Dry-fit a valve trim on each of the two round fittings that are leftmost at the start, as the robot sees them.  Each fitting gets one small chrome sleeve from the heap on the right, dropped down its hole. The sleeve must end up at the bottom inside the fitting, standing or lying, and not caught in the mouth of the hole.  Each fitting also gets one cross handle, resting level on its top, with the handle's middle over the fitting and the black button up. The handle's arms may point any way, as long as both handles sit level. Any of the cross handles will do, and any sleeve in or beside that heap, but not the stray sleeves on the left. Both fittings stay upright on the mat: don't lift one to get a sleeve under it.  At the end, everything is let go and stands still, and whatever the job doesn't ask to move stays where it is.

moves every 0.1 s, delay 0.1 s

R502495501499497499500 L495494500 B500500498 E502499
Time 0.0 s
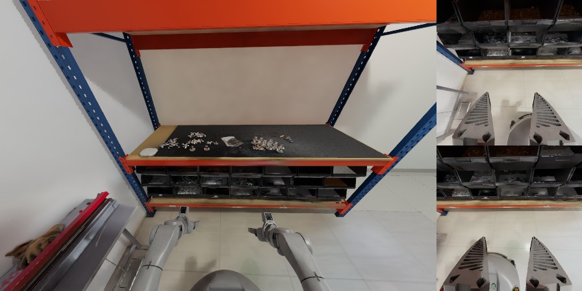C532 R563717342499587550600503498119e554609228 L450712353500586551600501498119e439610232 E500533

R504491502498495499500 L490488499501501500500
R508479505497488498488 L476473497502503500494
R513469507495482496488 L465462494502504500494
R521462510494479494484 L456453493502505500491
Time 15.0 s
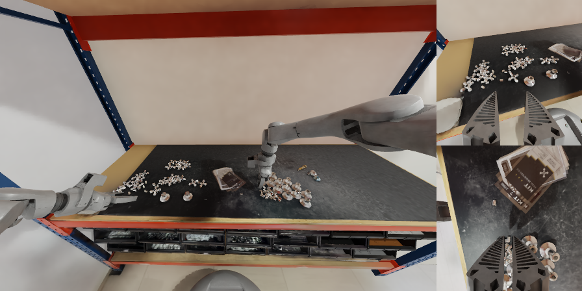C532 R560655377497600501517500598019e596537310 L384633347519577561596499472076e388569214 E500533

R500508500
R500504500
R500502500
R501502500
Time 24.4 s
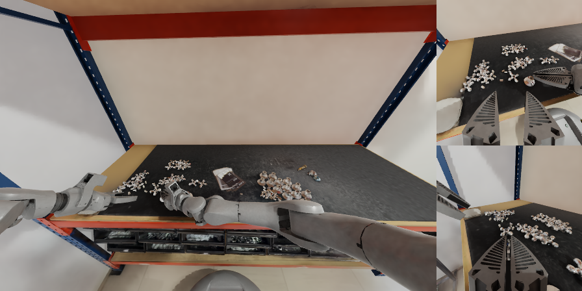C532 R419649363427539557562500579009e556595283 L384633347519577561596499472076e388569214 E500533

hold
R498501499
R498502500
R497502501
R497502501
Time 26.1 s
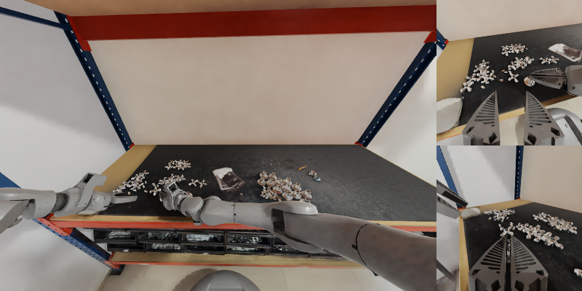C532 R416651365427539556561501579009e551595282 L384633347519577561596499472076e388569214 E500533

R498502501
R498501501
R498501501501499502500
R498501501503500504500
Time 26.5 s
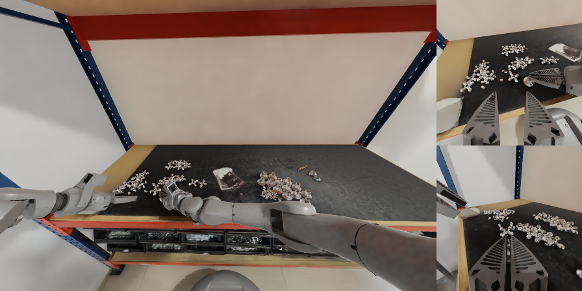C532 R415652365427539556561501579009e550595282 L384633347519577561596499472076e388569214 E500533

R500502500502500502500
R500502498502500503500
R500500500503500505500
R501502499503500506500
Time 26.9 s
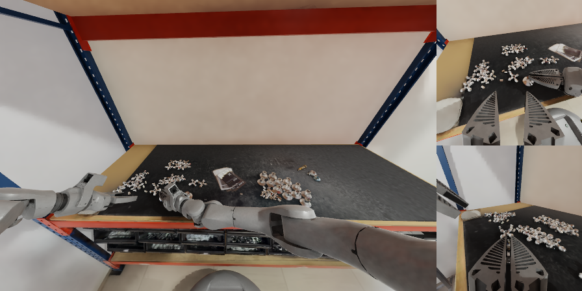C532 R415652365425532558561500579009e550596279 L384633347519577561596499472076e388569214 E500533

R501501499504500506500
R501502499502500503500
R500502499
hold
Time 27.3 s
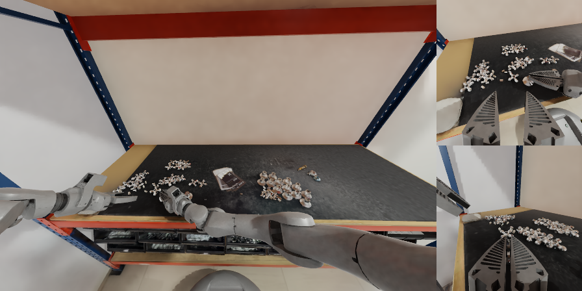C532 R415652365423526559561501579009e549598276 L384633347519577561596499472076e388569214 E500533

hold
R500500500500500500514
R500500500500500500514
R500500500500500500510
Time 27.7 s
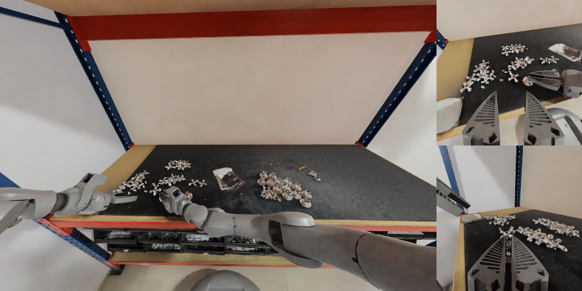C532 R415652365423526559561501579020e549598276 L384633347519577561596499472076e388569214 E500533

hold
hold
hold
hold
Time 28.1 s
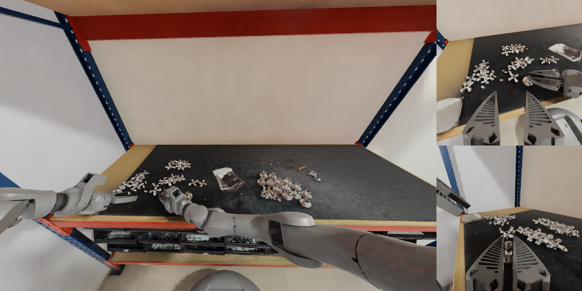C532 R415652365423526559561501579022e549598277 L384633347519577561596499472076e388569214 E500533

R501497500
R502493499
R506485500
R508477500
R527481502497499494500
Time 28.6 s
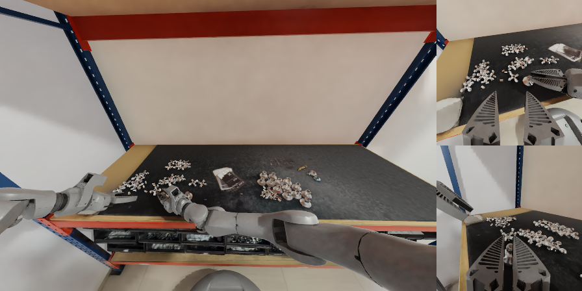C532 R415646363423526558560501580022e556596280 L384633347519577561596499472076e388569214 E500533

R545487505495498488500
R562493513494497483500
R569498514493496481500e547474527
R573500515493496480500e540472524
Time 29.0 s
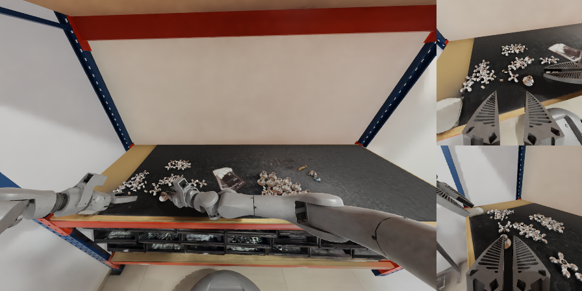C532 R432644363426544551557499582022e571591288 L384633347519577561596499472076e388569214 E500533

R572505510492495479500
R571502511492495480500
R571498514493495480500
R571498514493495480500
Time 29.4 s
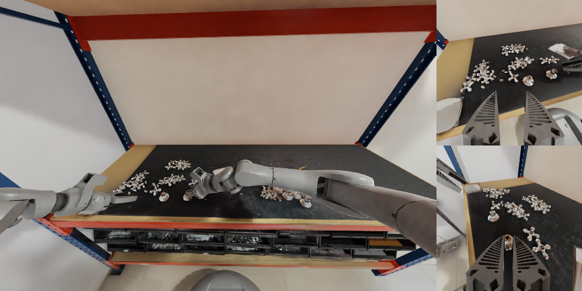C532 R463647364441572536548496588022e583576299 L384633347519577561596499472076e388569214 E500533

R570497515492496480500e505467521
R571499514492496480500e500467520
R570500512492495480500
R570499513493495480500
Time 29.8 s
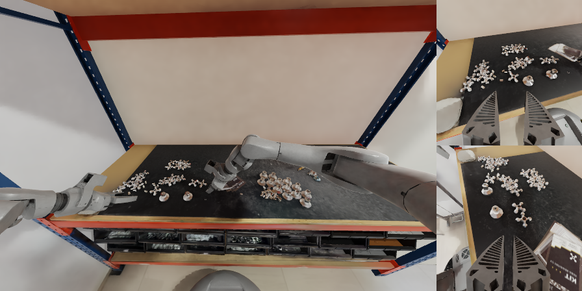C532 R487648365458588522540496591022e585564306 L384633347519577561596499472076e388569214 E500533

R568495517494496480500
R567494516493496480500
R566493515493495481500
R554497516495496484500
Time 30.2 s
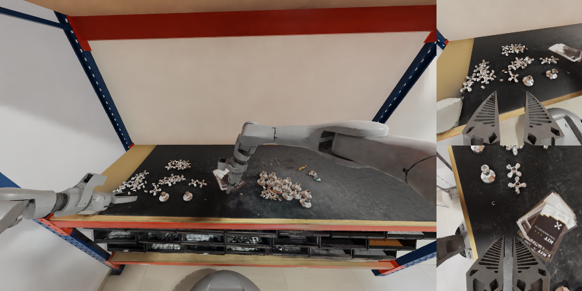C532 R516651367484599506533499595022e583550313 L384633347519577561596499472076e388569214 E500533

R539503515497497488500
R518511510499498494500
R504516507e493502501
R500516502e496503500
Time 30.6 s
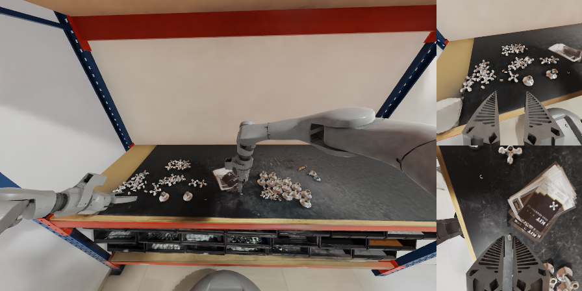C532 R530654370498600501529500596022e578544315 L384633347519577561596499472076e388569214 E500533

R498510501
R498504501
R499503500
hold
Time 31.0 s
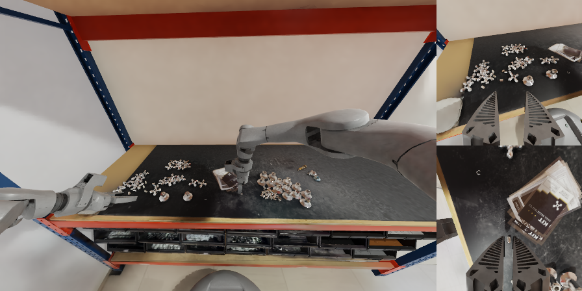C532 R530657371498600501529499596022e577545315 L384633347519577561596499472076e388569214 E500533

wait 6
R500502500
R501504499
R501505499
R501505499
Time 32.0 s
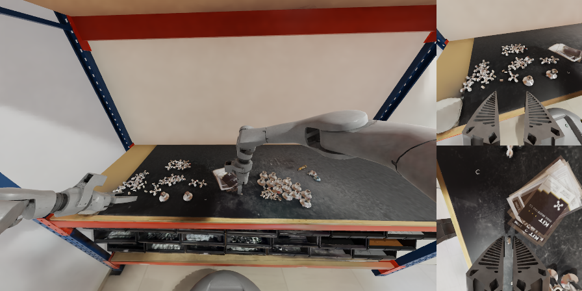C532 R530659371498600501529499596022e577546315 L384633347519577561596499472076e388569214 E500533

R501504500500501500500
R501504500
R500502500
R500502500e498496501
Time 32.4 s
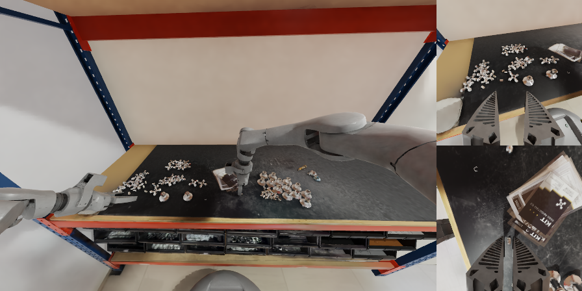C532 R530660370498600501530499596022e577547315 L384633347519577561596499472076e388569214 E500533

Re498495501
R499498505
R499499504
R500501502
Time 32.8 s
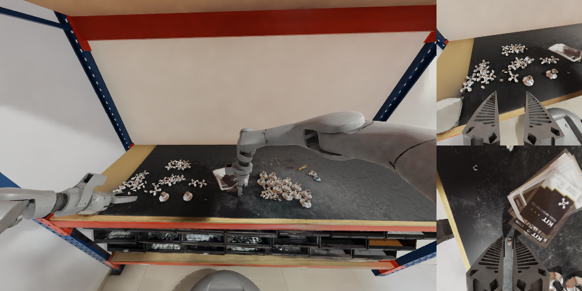C532 R530662370498600501530500595022e577546315 L384633347519577561596499472076e388569214 E500533

hold
R500502500
R500503501
R500503501
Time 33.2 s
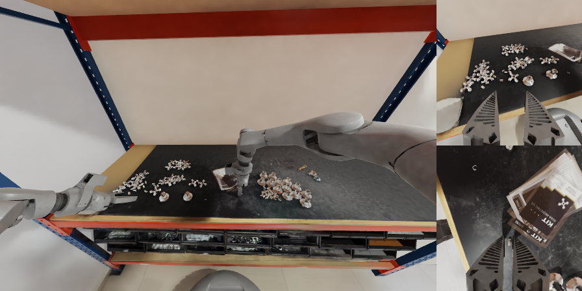C532 R530662370498600501530500595022e577546315 L384633347519577561596499472076e388569214 E500533

R501502500
R501502500
R501502501
Re498496501
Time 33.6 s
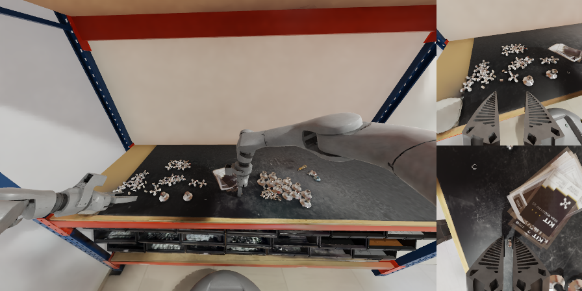C532 R530663370498600501530500595022e576547315 L384633347519577561596499472076e388569214 E500533

Re498495501
R500500500 B500500500
R500500500
R501499500
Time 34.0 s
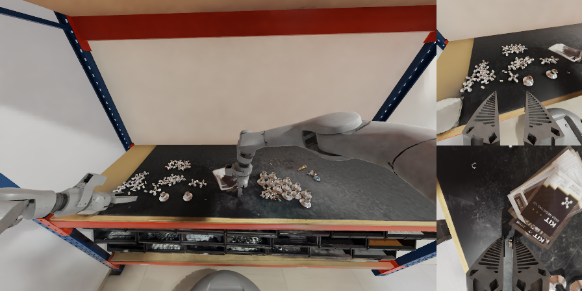C532 R530664370498600501530500595022e576546315 L384633347519577561596499472076e388569214 E500533

R501498499
R501497499
R501497500
R501497501
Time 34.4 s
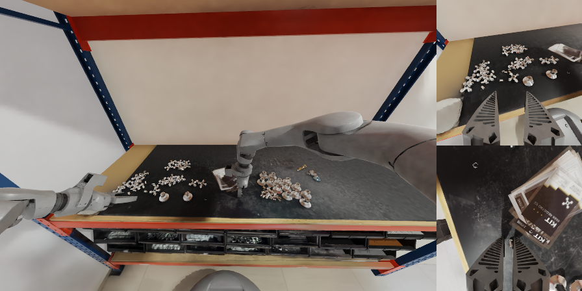C531 R530664369498600501529499596022e577546315 L384633347519577561596499472076e388569214 E500533

R501498501
R502496503499501500500
R503495506499502499500
R502496506
R501498504
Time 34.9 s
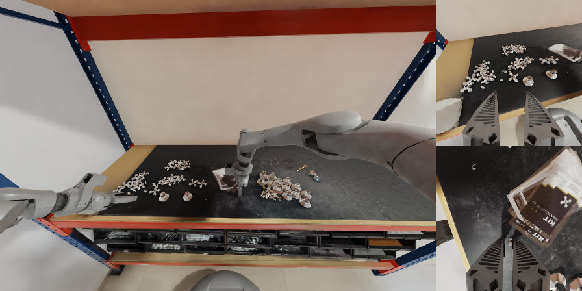C531 R530663370498600500531501595022e576546315 L384633347519577561596499472076e388569214 E500533

R502499503
R502499502
R502499502
R502499502
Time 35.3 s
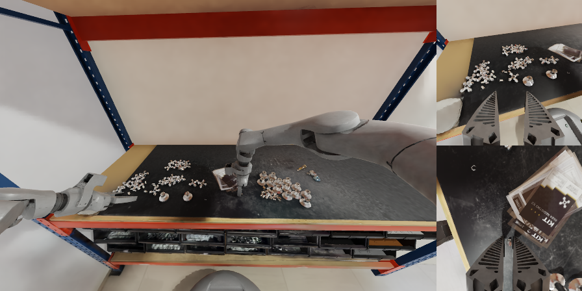C531 R530663370498600500531501595022e575546316 L384633347519577561596499472076e388569214 E500533

R502499502
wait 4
R500501500
R500502500
R500503500
R500504500
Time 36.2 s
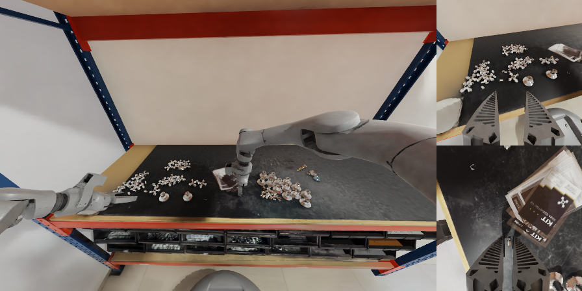C531 R530662371499600501531500595022e575546316 L384633347519577561596499472076e388569214 E500533

R500504499500500500485
R499504499500500500485
R499503499500500501495
R499503499
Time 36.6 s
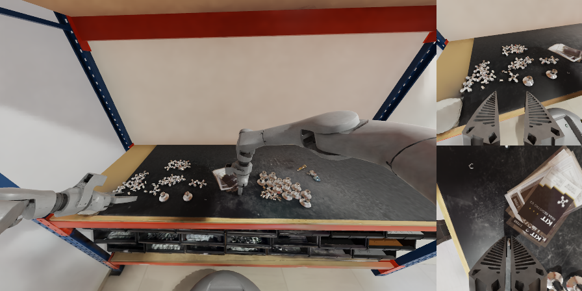C531 R531663371499600501531500595008e575546316 L384633347519577561596499472076e388569214 E500533

R499503499
R499503499
R499503499
R499503499
R499503499
R499503499
R499503499
R498503499
R498503499
R499503499
R499497499
R498492499
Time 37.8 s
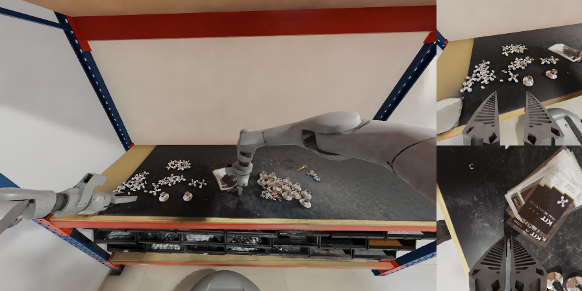C531 R531663371499600501531500595008e576545316 L384633347519577561596499472076e388569214 E500533

R498478500
R497466500
R489460499501500503500
R482460498502501505500
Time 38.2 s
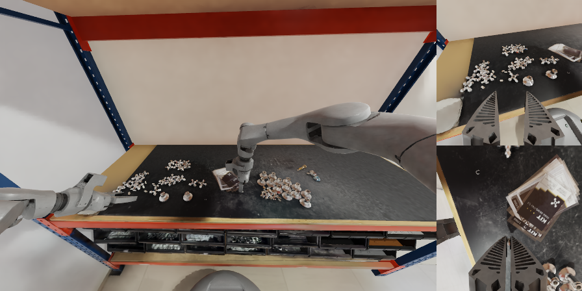C531 R530652370498600501531500595008e579540316 L384633347519577561596499472076e388569214 E500533

R466475495504501513500
R454489492506502519500
R448501486506502522500
R446506484506502522500
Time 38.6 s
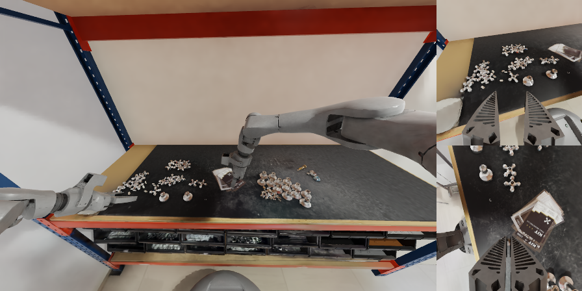C531 R516644369480597509532498595008e587540313 L384633347519577561596499472076e388569214 E500533

R444507483505502523500
R443507483505502523500
R443506483505502523500
R442505482505502523500
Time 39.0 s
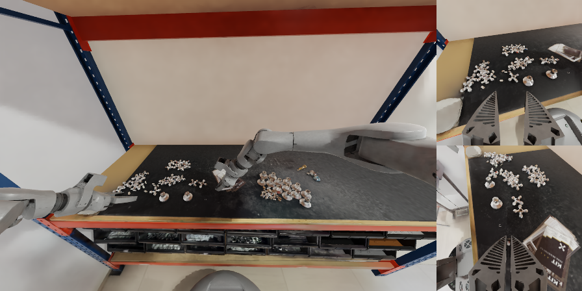C531 R490645364448583520535499594008e598554304 L384633347519577561596499472076e388569214 E500533

R447504486506502521500e508544475
R452503487505502519500e502543475
R467506487502502513500
R479505491501502509500
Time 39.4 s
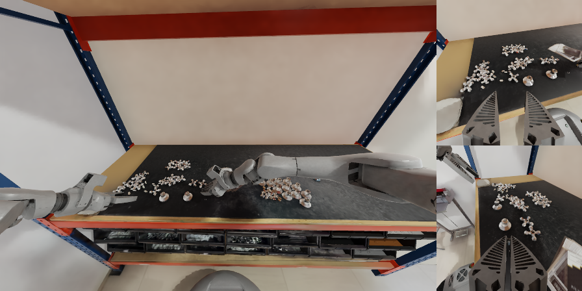C531 R473647360430566528537500593008e600567297 L384633347519577561596499472076e388569214 E500533

R488499498501501505500
R495499500
R498498502
R498498502
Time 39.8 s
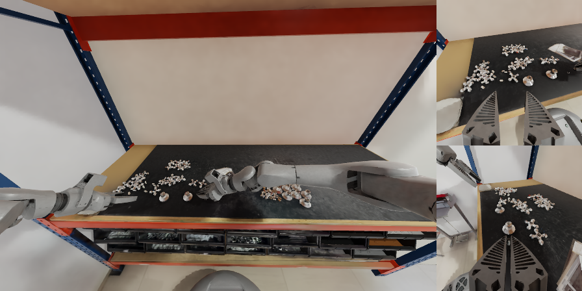C531 R470647359428564529537500593008e600570295 L384633347519577561596499472076e388569214 E500533

R498498502
R498498502
R498499502
hold
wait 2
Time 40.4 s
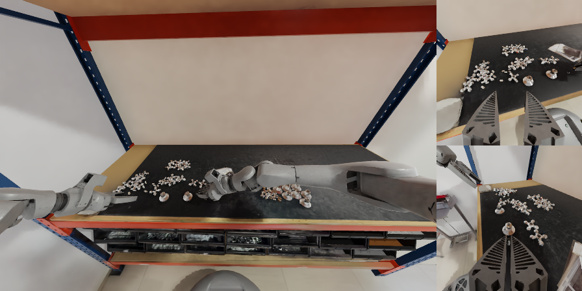C531 R470647359428563529537500593008e600571295 L384633347519577561596499472076e388569214 E500533

hold
R498500501500500501500
R495501502501500502500
R488502503502500506500
R482503504502500508500
R477505504502499510500
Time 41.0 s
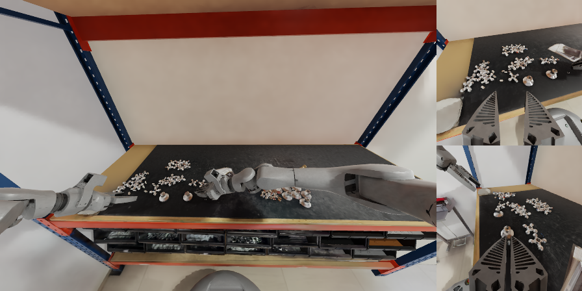C531 R467647362425558531538499592008e599573293 L384633347519577561596499472076e388569214 E500533

R472505505503499512500
R475505505503500512500
R478505502503500510500
R484504501502499507500
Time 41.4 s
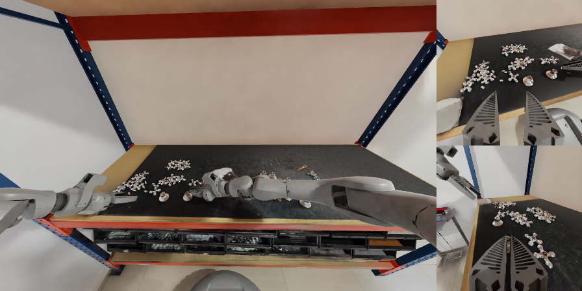C531 R456648366416542535538500593008e593581290 L384633347519577561596499472076e388569214 E500533

R489503499500499504500
R495502499
R498501498e498505496
hold
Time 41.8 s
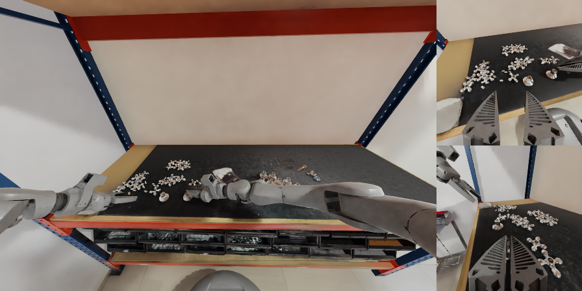C531 R454648366415539534538500593008e590584289 L384633347519577561596499472076e388569214 E500533

R500505496
R500504496
R500503497
R500502498
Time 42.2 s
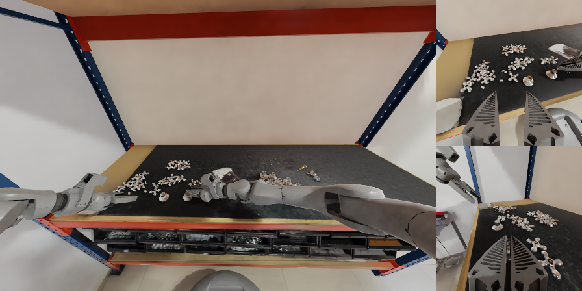C531 R454648366414539534537501593008e590585288 L384633347519577561596499472076e388569214 E500533

R500502499
hold
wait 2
R499502500
R498502500
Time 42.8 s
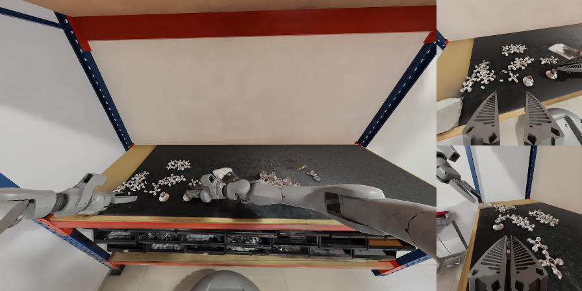C531 R454649366414539534537501593008e589585288 L384633347519577561596499472076e388569214 E500533

R497503500
R497504500
R497503500
R497502500
